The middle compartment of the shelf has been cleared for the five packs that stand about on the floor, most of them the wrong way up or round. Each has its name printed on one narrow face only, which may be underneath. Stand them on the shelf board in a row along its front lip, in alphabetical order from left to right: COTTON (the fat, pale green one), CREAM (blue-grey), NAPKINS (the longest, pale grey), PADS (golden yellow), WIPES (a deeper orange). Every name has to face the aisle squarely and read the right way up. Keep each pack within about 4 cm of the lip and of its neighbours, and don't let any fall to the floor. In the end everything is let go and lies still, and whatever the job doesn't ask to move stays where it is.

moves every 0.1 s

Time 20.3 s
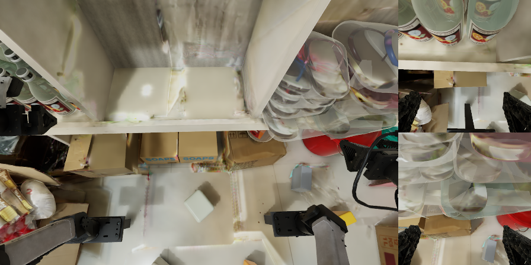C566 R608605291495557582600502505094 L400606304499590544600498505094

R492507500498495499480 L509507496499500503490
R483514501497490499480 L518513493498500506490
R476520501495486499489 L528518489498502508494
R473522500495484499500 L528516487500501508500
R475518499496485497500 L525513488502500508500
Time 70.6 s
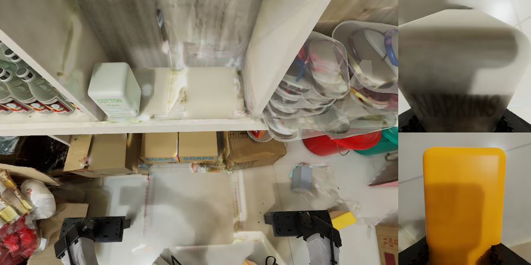C566 R567736184493596471403501526043 L471739183485598509443499418053

R500500500500500500460 L499500501
L498500502
L499499501
R503491504502500499490 L496482505502500502490
R505482508504500497490 L493464508504500503490
R505468507504500497490 L497442513506497500490
R505456506503500497490 L503421515508494496490
R498450504500503498490 L517413516508489489490
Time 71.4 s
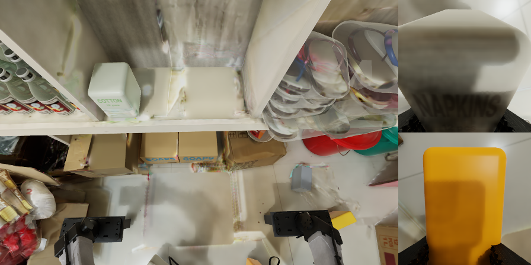C566 R568727186495597475404502526043 L470726186485598514444504417053

R495449505499506498490 L526416519509486484490
R490453513498511497490 L523425530512483482490
R487457521498515496490 L517433539514481483490
R486465525498516495490 L512441542515481484490
R489471522497515495490 L511445540513482484490
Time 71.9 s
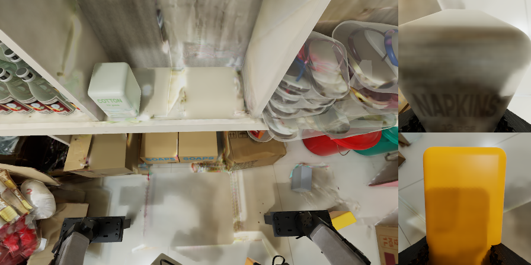C566 R562711192490596473409502541043 L479703194502597523464522410053

R493476516496512495490 L512451534511485485490
R496478516495511494490 L512451533510486485490
R495477516494511495490 L512450534510486484490
R494476515494511496490 L511452533510487484490
R494475516494511497490 L511450535510487483490
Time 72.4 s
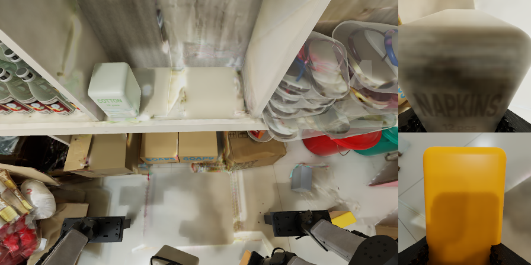C566 R557704200488595473418506556043 L484690203511594533482535408054

R494475516494510497490 L511450536510487482490
R495476517494510497490 L510451537510487482490
R496476518493510497490 L511449538511487482490
R497476518493509497490 L511448539511487481490
R497477518493508498490 L511448538511487481490
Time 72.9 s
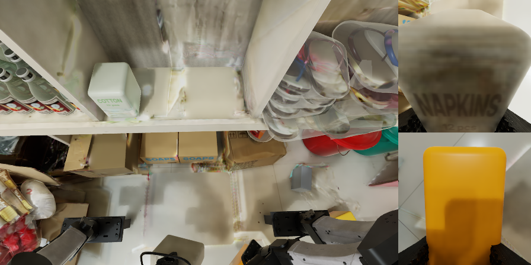C566 R553696209483594472430509571043 L487677213519588544501544410054

R497476517493508498490 L512446539510487480490
R497476516492508499490 L513445539510488479490
R497476515492507499490 L513445538510488479490
R496475514492507500490 L513443538511488478490
R496474513491507501490 L513442538511488477490
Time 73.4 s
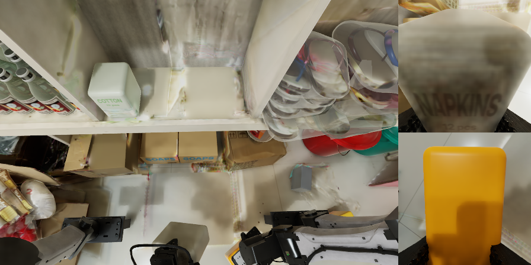C566 R551690218480594471443513581043 L490665225525580554521550416054

R494472512491507502490 L514441537511488477490
R491469512491507503490 L516438537511488476490
R490468512491508504490 L516436538511487475490
R488467511491507505490 L515438536511488475490
R488464512491507506490 L513436537511488474490
